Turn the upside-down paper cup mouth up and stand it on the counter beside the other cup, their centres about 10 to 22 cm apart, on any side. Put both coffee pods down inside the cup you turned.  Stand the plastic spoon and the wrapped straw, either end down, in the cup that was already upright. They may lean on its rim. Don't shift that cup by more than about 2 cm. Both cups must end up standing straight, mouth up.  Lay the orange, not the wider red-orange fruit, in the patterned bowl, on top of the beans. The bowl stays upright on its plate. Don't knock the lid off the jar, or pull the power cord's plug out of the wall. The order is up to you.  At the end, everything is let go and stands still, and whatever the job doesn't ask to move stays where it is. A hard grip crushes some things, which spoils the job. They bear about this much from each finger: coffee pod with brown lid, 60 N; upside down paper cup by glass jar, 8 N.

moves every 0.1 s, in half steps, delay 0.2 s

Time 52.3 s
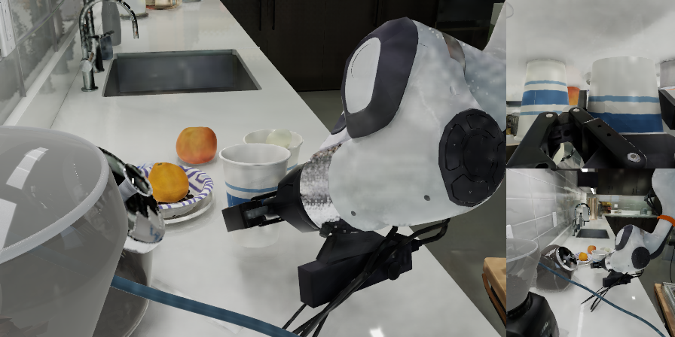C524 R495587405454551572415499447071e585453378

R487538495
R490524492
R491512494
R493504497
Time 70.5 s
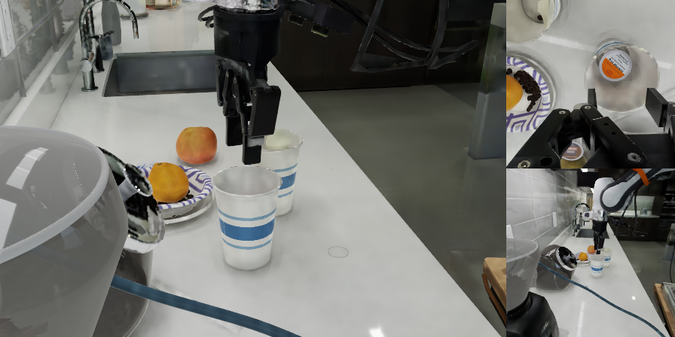C524 R494563403496600502537504407054e599447367

R511488489493496497500
R511488489493496497500
R507488492494496498500
R503486497
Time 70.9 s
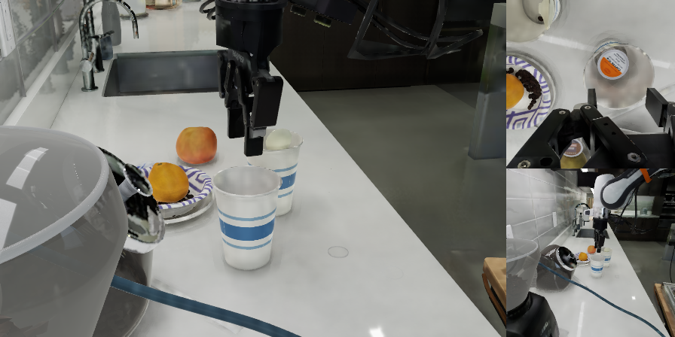C524 R494562402496600500537502407054e600447366

R502490501
R500494500
hold
hold
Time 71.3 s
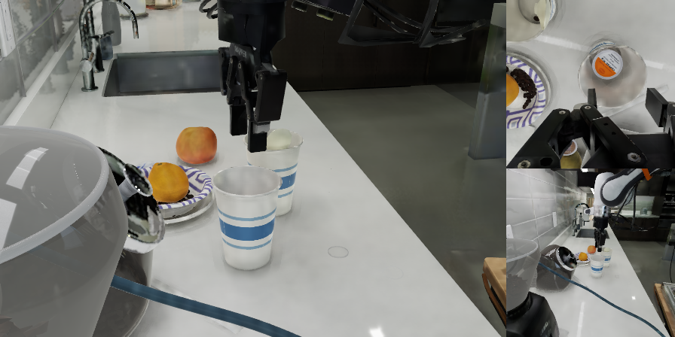C524 R495560402497600499539500408054e601447365

hold
hold
R488506502500496500512
R479510505497492501512
R453520511494482504509
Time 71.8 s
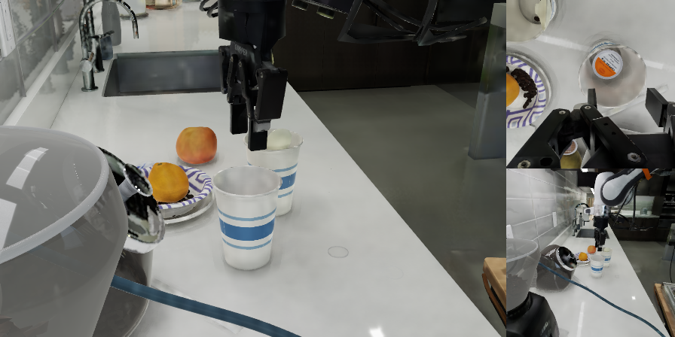C524 R495560402497600499539500408058e600447366

R426532518493474506500
R428534519493476506500
R414540522493474508500
R404544527492470510500
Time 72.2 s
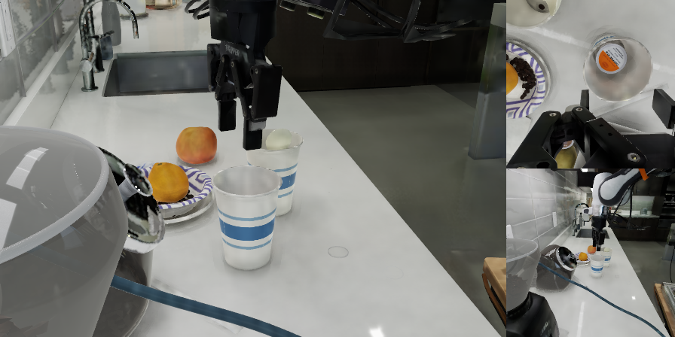C524 R490561403496600496548498412066e597448369

R405542527494470510500
R398544529494468510500
R394548529494466510500
R399544527494470509500
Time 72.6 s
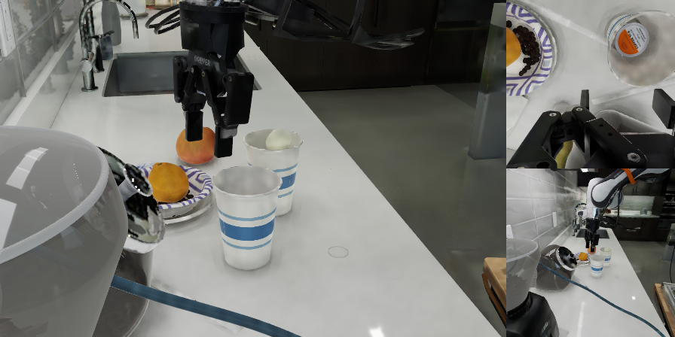C524 R480565405494599490560496420066e588451377

R394546518496468511500
R393544510496468511500
R396542502496470511500
R418532500497478507500
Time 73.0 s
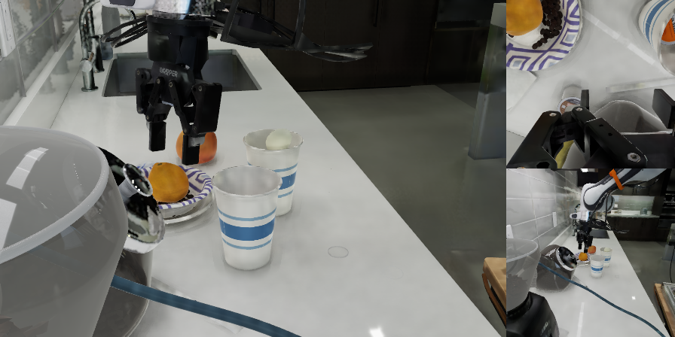C524 R468570408491599486572496431066e580457386

R428530497500482506500
R436526494500482506500
R441522492500484504500
R447520492500484504500
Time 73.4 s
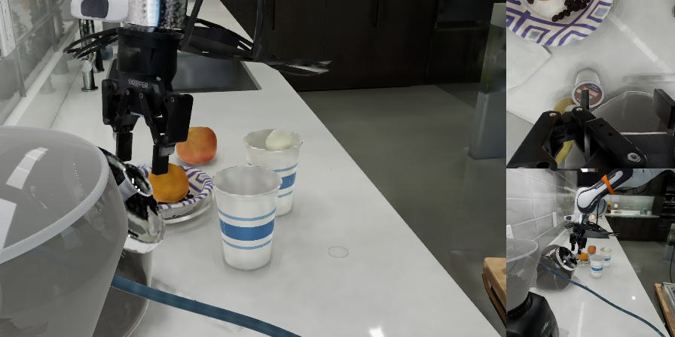C524 R459573408489598483579498438066e573462391

R454520492501486503500
R460520493499488502500
R464520494499490502500
R465518495500490500500
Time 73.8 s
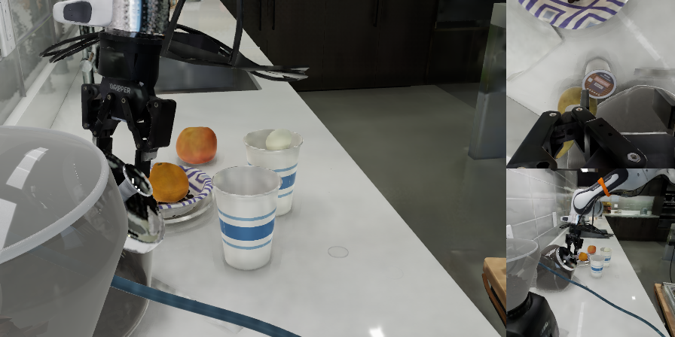C524 R454574407488597481582499443066e570465393

R468518494502492501500
R470518495502492501500
R475516492502494501500
R481514495
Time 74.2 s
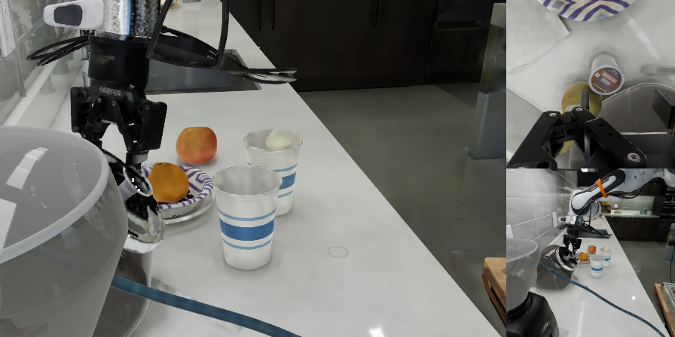C524 R450575407488597480584499446066e568468395

R484514496
R488512497
R489512496
R491512496
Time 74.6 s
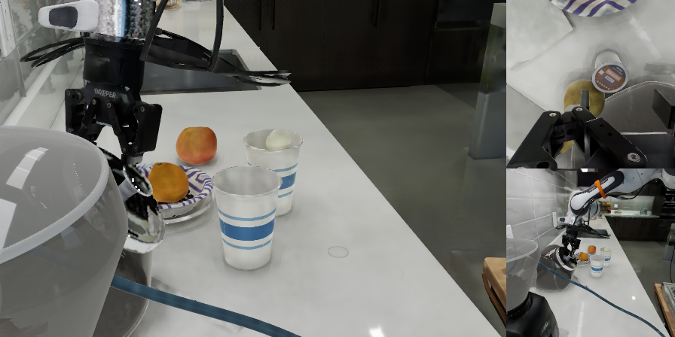C524 R450575407488597480585500447066e567469395

R493508497
R494504498
hold
hold
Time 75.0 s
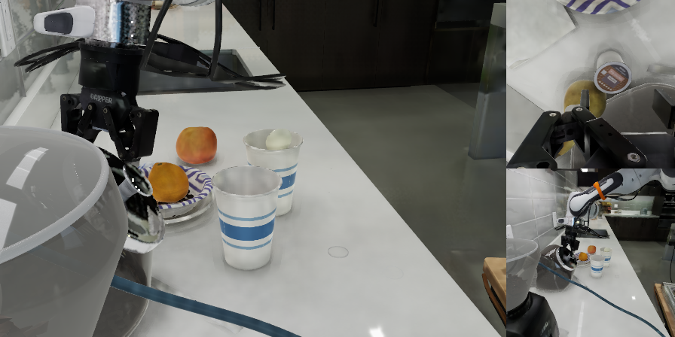C524 R448577406488597480586500449066e566470395

hold
hold
hold
hold
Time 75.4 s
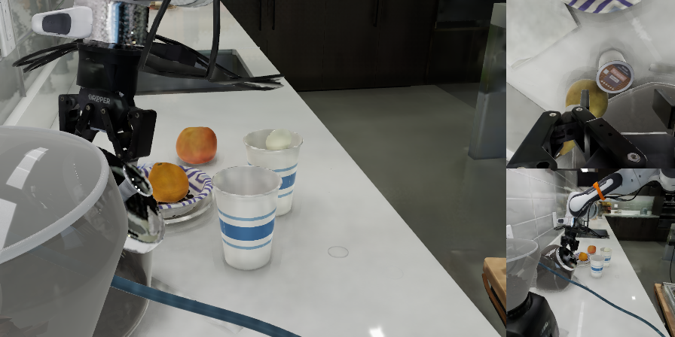C524 R448577406488597480585500448066e565470396

hold
hold
hold
hold
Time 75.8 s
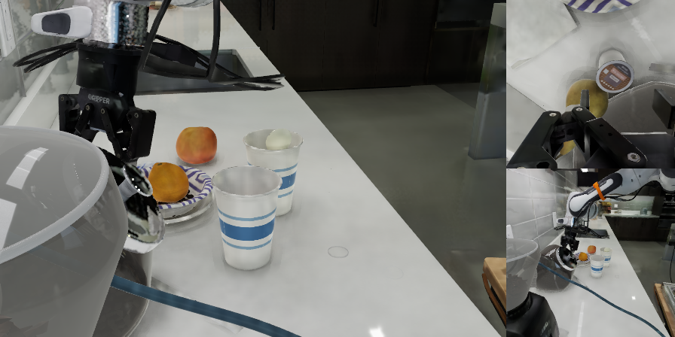C524 R448577406488597481585500448066e565470396

R503510499
R501520496
R499546491
R494570487
R490578487
R487578490
R485566494
R486554499
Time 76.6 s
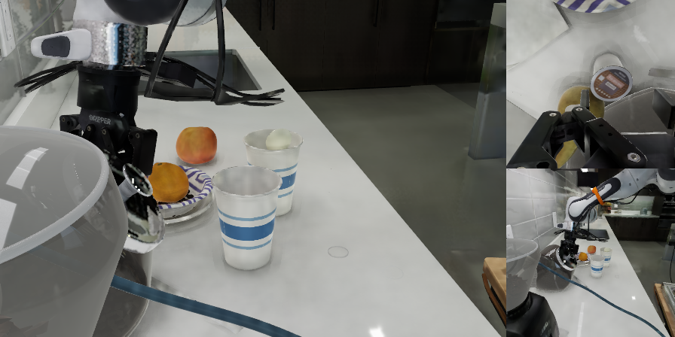C524 R449586403491597480586497448066e563473397

R487536501
R488520504504500506500
R489510506504500506500
R489506506504502506500
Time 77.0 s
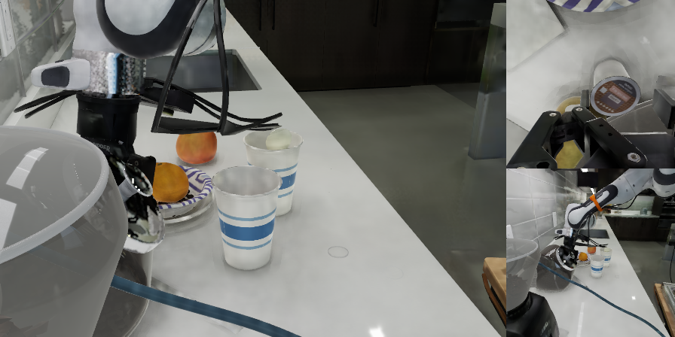C524 R448592402491597480586497448066e560476398

R491506507
R491506507
R493508506501500503460
R497508503501500503460
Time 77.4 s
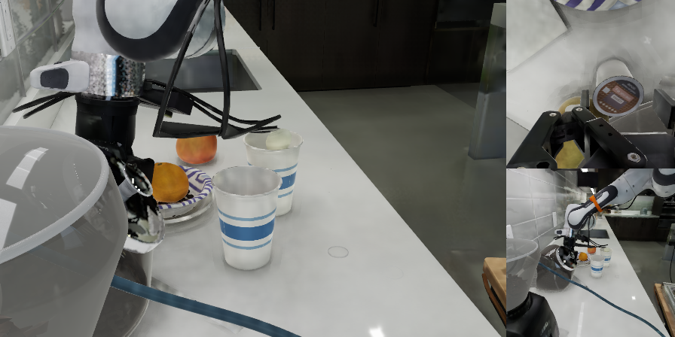C524 R447592403489598481585499448065e560476397

R500506500500500500460
R500504500500500500460
R504494501500500500460
R504482506500500500460
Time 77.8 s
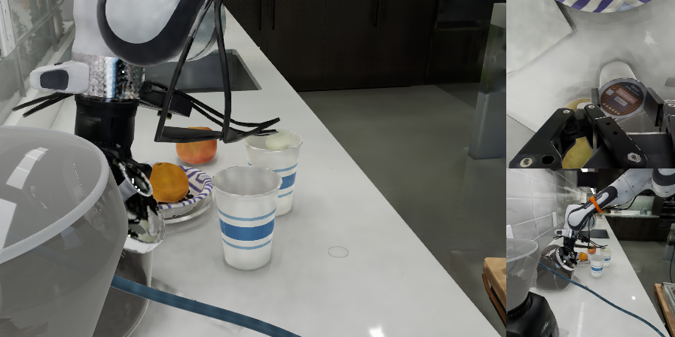C524 R446592403488598481585500448048e560476397

R508454514500500500460
R512424520
R512428518
R515440510
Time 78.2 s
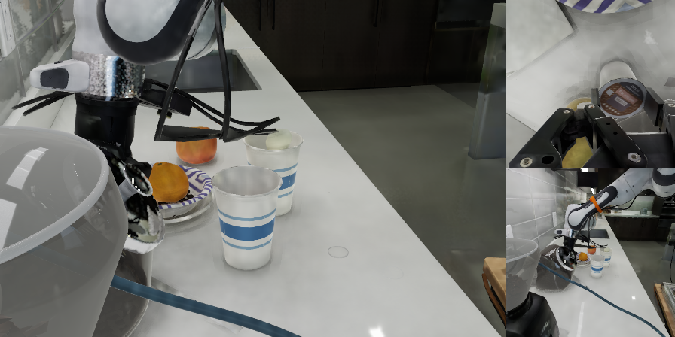C524 R446589405487598483585502447048e561475397

R517462500495498496490
R517478494493498495490
R516484491493498495490
R516486493493498495490
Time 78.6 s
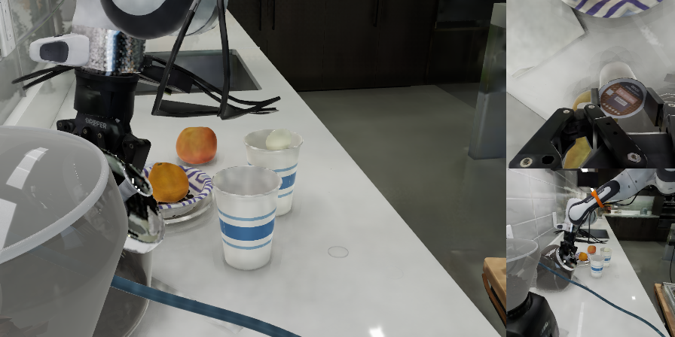C524 R446585407487598484585503447048e563473396

R513484494495498496490
R508486497
R503488499
R500494500
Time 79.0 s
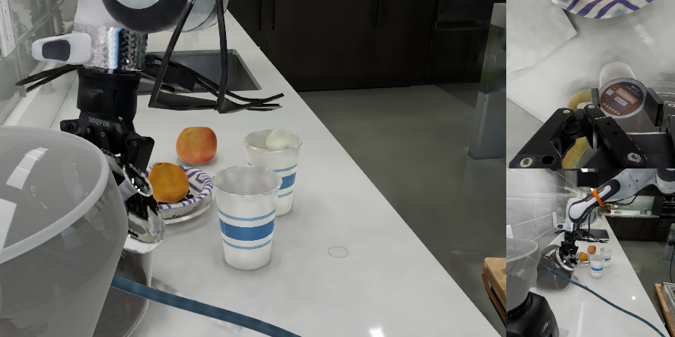C524 R448583406489598482585500447048e563472396

hold
hold
R498504499
R497504501
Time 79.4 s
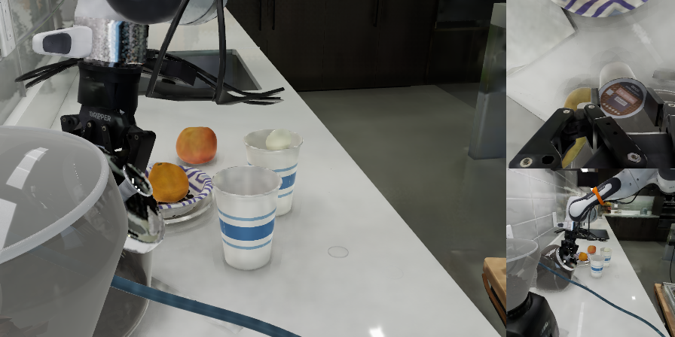C524 R448582406489598481585500448048e564472396

R497504501
R497504501
R497504501
R497504501
R497504501
R506496500499506502490
R517488500499510502490
R544466502499526502490
R569446504500538500490
R593426504502550501490
R608414504504558501490
